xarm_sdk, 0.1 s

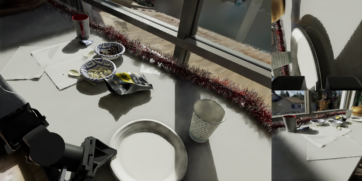R 188 -327 20, 65 -55 -52, -44 28 -85, 5. Camera 58 -543 476, 51 53 -67, 74 -67 3
arm.set_servo_cartesian([187.9, -326.9, 20.2, -121.6, -3.4, -128.0])
arm.set_gripper_position(60)

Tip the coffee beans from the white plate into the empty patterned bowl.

arm.set_servo_cartesian([188.5, -327.4, 19.7, -121.7, -3.3, -127.9])
arm.set_gripper_position(279)
